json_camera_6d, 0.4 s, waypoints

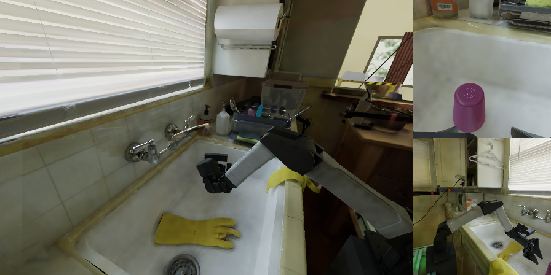R 56 191 794, 18 -15 97, 98 5 -17, 74. Camera 600, 5 -90 -43
{"arm": {"position": [0.056, 0.191, 0.794], "rotation": [0.017, -0.987, -0.158, 0.984, 0.045, -0.175], "gripper": 0.074}}

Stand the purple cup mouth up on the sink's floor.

{"arm": {"position": [0.030, 0.184, 0.795], "rotation": [0.069, -0.980, -0.188, 0.983, 0.099, -0.156], "gripper": 0.074}}
